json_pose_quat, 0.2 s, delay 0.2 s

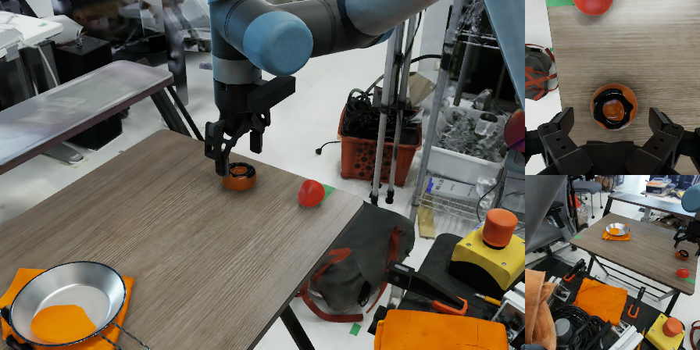R 679 -207 44, 0 0 -100, 0 100 0, 85. Camera 215 383 527, 48 -67 -56, -82 -58 0
{"arm": {"position": [0.679, -0.207, 0.044], "rotation": [0.002, -0.002, -1.000, -0.001], "gripper": 0.085}}

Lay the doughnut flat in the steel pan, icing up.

{"arm": {"position": [0.680, -0.204, 0.025], "rotation": [0.003, -0.002, -1.000, -0.001]}}
